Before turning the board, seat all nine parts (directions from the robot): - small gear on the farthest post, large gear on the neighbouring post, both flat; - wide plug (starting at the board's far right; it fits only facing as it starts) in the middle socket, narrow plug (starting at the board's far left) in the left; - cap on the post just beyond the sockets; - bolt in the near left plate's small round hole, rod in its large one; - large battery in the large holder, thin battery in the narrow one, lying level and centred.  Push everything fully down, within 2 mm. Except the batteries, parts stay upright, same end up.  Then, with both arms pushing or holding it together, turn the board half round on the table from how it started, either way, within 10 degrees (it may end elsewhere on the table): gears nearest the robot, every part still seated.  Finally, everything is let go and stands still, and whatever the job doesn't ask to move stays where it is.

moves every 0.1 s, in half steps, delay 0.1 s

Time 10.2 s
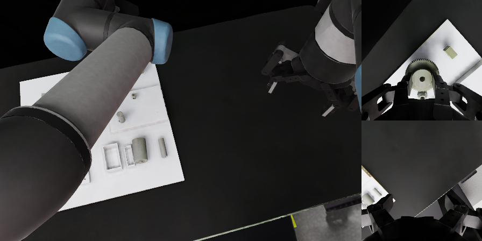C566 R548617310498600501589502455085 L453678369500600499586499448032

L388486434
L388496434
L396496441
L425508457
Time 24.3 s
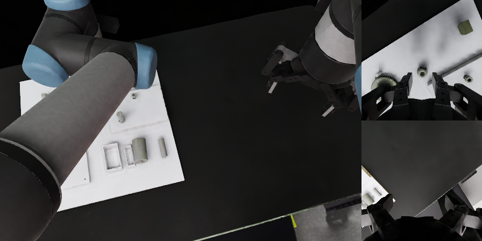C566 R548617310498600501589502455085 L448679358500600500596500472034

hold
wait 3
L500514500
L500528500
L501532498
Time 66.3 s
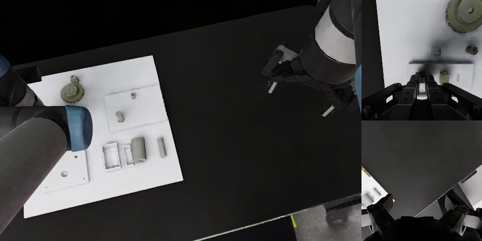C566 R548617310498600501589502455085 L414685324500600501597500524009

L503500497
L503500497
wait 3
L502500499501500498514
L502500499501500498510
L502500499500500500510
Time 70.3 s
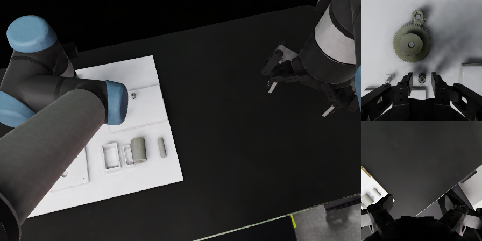C566 R548617310498600501589502455085 L432686341500600500597500523032

L501502496500500500469
L501502498500500500469
L501502498500500500470
L501500498500500500485
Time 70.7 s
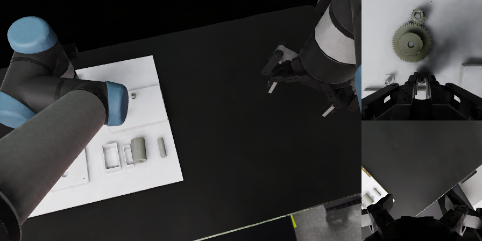C566 R548617310498600501589502455085 L432686340500600500597500523014

L501500498500500500488
L501500498500500500488
L500500500500500500488
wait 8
L500492500
L500484500
L496464499
L492448500
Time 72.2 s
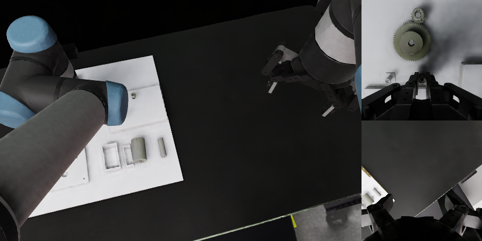C566 R548617310498600501589502455085 L432685340500600500597500523012

L457454492
L422470482
L416496480
L435508486
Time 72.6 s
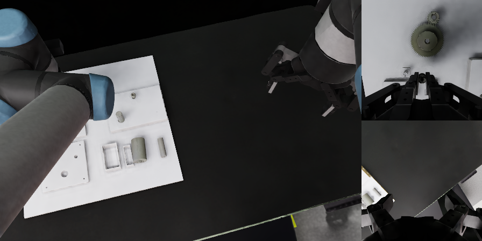C566 R548617310498600501589502455085 L424679337500600500597500523012

L466514494
L482512497
L496508499
L496504499
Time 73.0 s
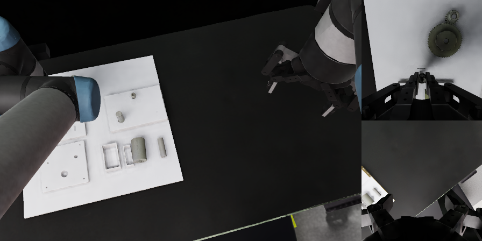C566 R548617310498600501589502455085 L418681336500600500597500523012

L496502501
hold
hold
hold
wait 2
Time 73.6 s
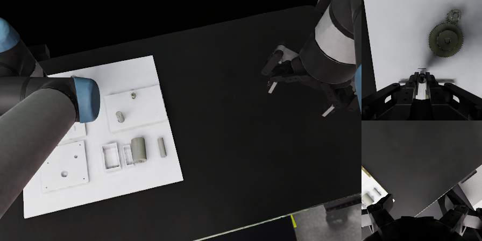C566 R548617310498600501589502455085 L418681336500600500597500523012

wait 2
L500502500
hold
L500504500
L500506500
L500506500
L501506498
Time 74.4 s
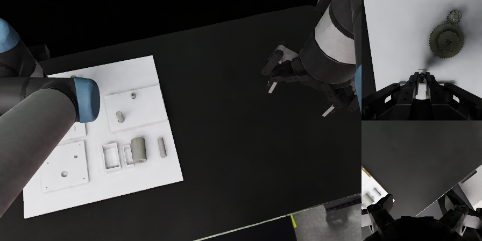C566 R548617310498600501589502455085 L418682336500600500597500523012

L500504500
L500506500
L500506500
L500504500
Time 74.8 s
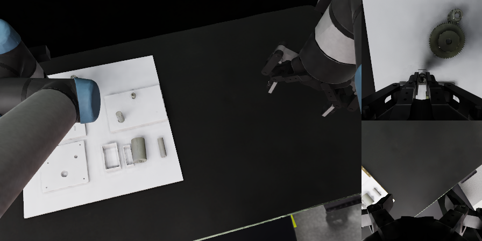C566 R548617310498600501589502455085 L418683336500600500597500523012

hold
hold
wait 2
L500502500500500500514
L500502500500500500510
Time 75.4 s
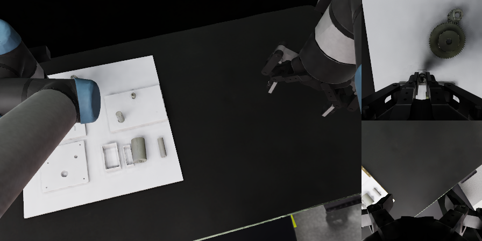C566 R548617310498600501589502455085 L418683336500600500597500523012

L500502500500500500510
hold
hold
hold
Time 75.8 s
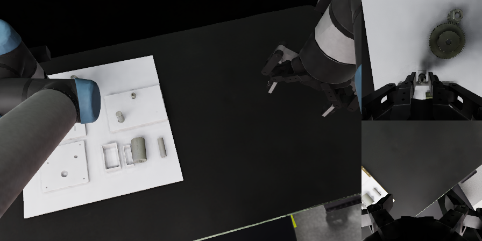C566 R548617310498600501589502455085 L418683336500600500597500523022

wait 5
L501494498
L501486498
L500476500
L499470502
L501452502
L503436503
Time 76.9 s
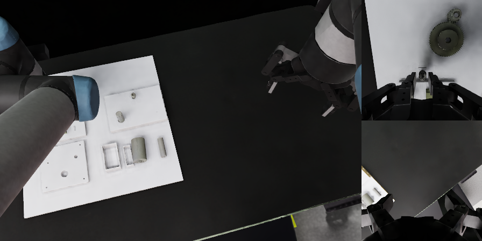C566 R548617310498600501589502455085 L418680336500600499597500523022

L549440502502500499512
L594456498502500499512
L639478494502500499511
L646488490
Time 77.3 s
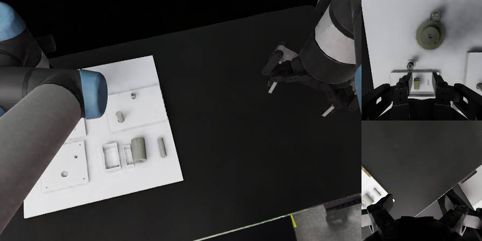C566 R548617310498600501589502455085 L428673335500600499597500524034

L646496490
L640496491
L610496492
L585496493
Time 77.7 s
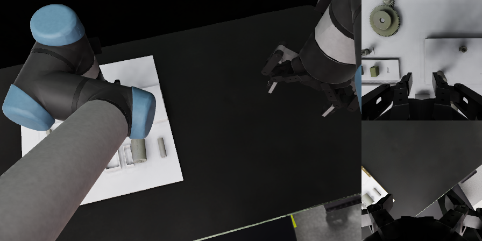C566 R548617310498600501589502455085 L452672333500600499597500524034

L542494498
L521494500
L504494501
L504494501
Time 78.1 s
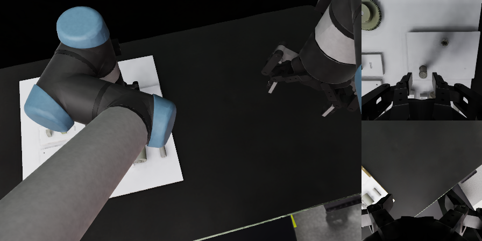C566 R548617310498600501589502455085 L460673332500600500597500524034

L502494501
L502494501
L502496501
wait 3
L502516501
L502536499
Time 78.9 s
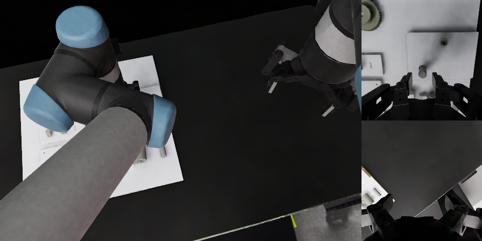C566 R548617310498600501589502455085 L460672333501600500597499524034

L502554499
L501558498
L501548498
L501534498
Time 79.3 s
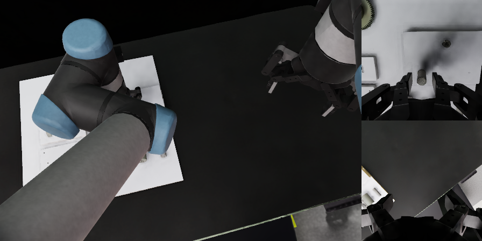C566 R548617310498600501589502455085 L461680333501600501597499524034

L501518498
L499512498
L499508498
L499506498
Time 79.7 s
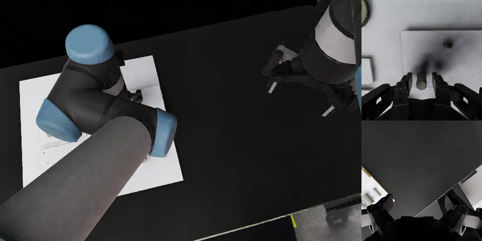C566 R548617310498600501589502455085 L461682333501600501597499524034

L499506498
L499506498
L501504498
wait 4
L500500500499502502466
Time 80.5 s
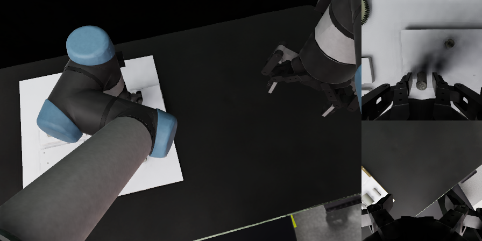C566 R548617310498600501589502455085 L461683332501600500597499524034

L500500500499502502466
L500500500500500500467
L499500502500500500483
L499500502500500500485
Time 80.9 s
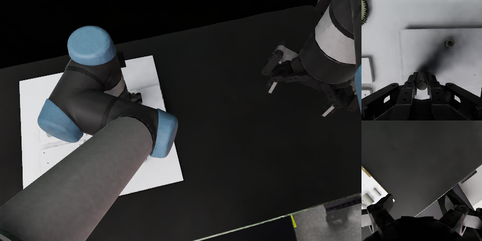C566 R548617310498600501589502455085 L461683332500600500597500523015

L498500501500500500485
L500500500500500500485
hold
hold
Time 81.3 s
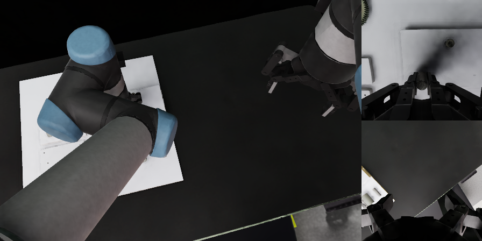C566 R548617310498600501589502455085 L461683332500600500597500523015

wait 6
L500494500
L500488500
L499482502
L499478502
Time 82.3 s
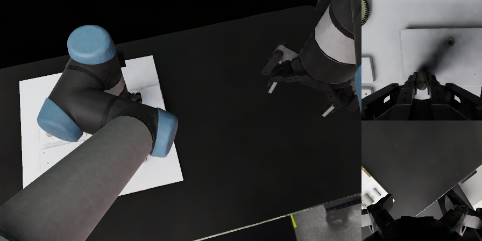C566 R548617310498600501589502455085 L461683332500600499597500523015

L499472502
L499470502
L490462491
L479456479499500498490
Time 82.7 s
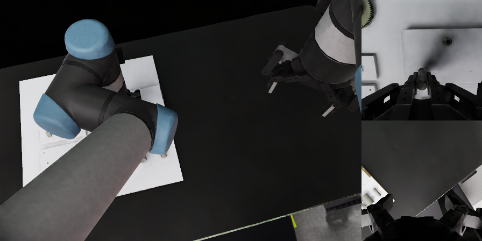C566 R548617310498600501589502455085 L460679332500600499597500523015

L445466445492500498490
L421482419487498496490
L399494394483498495490
L396494391483500495490
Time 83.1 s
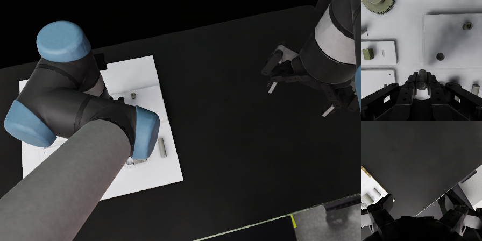C566 R548617310498600501589502455085 L451675321501600493597500523015

L396498391483500495490
L399502394485500496490
L425518420488500497490
L450532444492500498490
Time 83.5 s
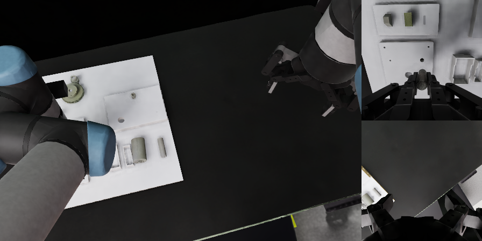C566 R548617310498600501589502455085 L433675302504598482597500523015

L479532477
L491522489
L498508499
L499504498
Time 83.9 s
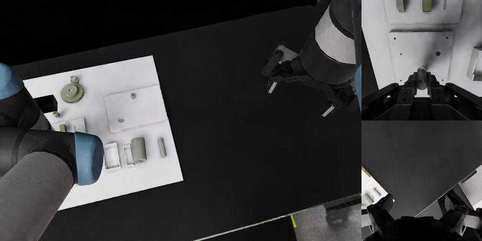C566 R548617310498600501589502455085 L428680298505598480597500523015

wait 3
L499502498
L499504498
L499504498
L498504499
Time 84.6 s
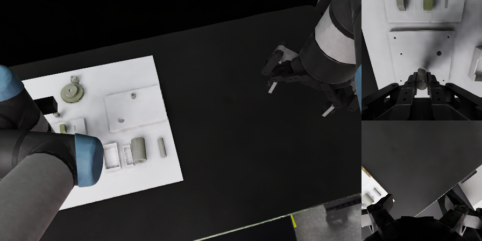C566 R548617310498600501589502455085 L428680297505598480597500523015

L498504499
L499504502
L499504504
L499502504
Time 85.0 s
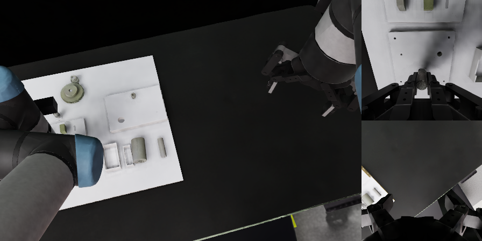C566 R548617310498600501589502455085 L428681297505598480597500523015

L499502504
L499500504
L499500504
L499498504
L501498504
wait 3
L499502502504500501490
L500504500508500502490
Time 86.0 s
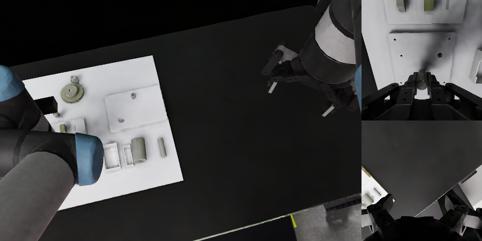C566 R548617310498600501589502455085 L428681298505598480597500523015

L501504498512500503490
L501502498513500504490
L501500498513500504490
L501500498510500503490
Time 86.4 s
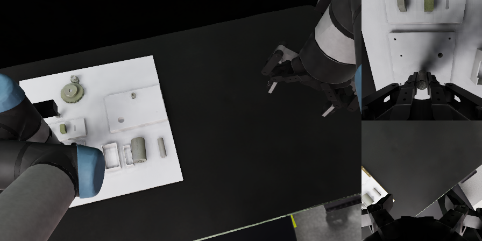C566 R548617310498600501589502455085 L428682297504599486597500523015

L501500498508500502490
L501500498510500503490
L501500496512502503490
L501500496513502504490
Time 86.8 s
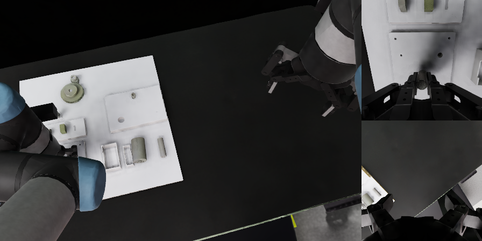C566 R548617310498600501589502455085 L428682297502600491597500524015

L501500496508500502490
L501500496508500502490
L501500496508500502490
L501500496510500501490
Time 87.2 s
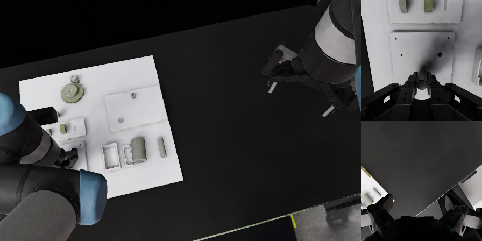C566 R548617310498600501589502455085 L428683297501600497597500523015

L501502496
L501502496
hold
hold
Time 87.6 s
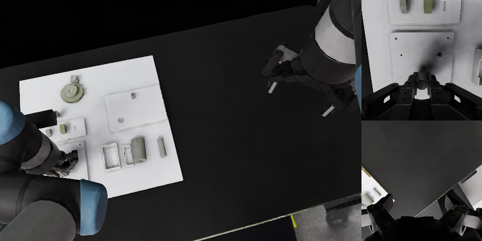C566 R548617310498600501589502455085 L428683296501600500597499523015

hold
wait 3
L501500498499500502514
L501500498499500502510
L501500498498500499510
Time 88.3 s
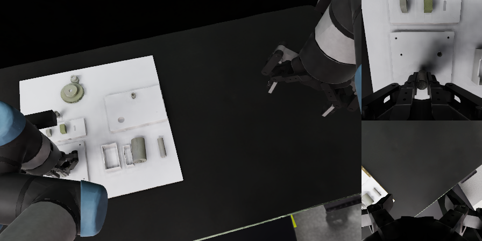C566 R548617310498600501589502455085 L428683296500600501597500523019

hold
hold
hold
hold
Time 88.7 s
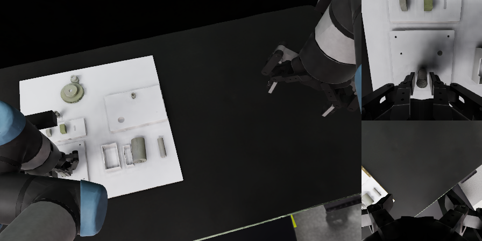C566 R548617310498600501589502455085 L428683296501600500597499523025

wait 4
L499488502
L499474502
L499456502
L500448500
L507448510502500501506
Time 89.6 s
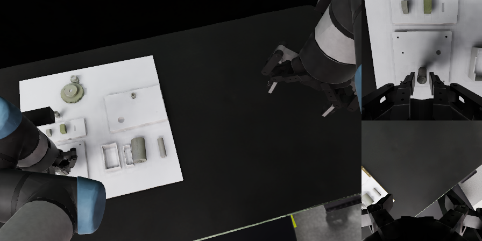C566 R548617310498600501589502455085 L428678296501600499597500523025

L515452521502500501506
L542470558502500501506
L561484584
L581496609
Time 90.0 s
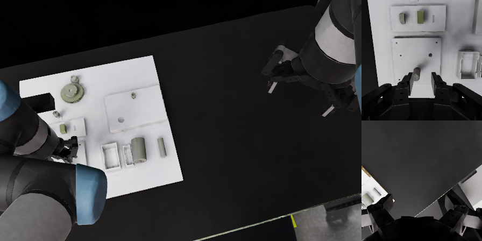C566 R548617310498600501589502455085 L432671302500600500597500524031

L582498611
L586500614
L586500614
L588500615
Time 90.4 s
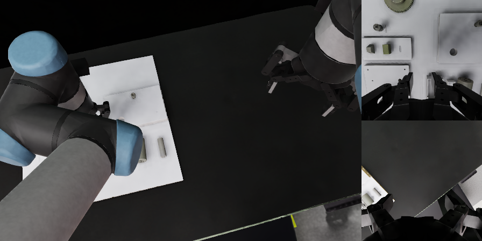C566 R548617310498600501589502455085 L447671322500600500597500524031

L588500615
L582508607
L576514599
L551532567
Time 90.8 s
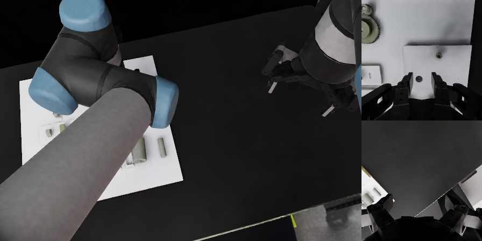C566 R548617310498600501589502455085 L462671342500600500597500524031

L532542540
L509534511
L505514506
hold
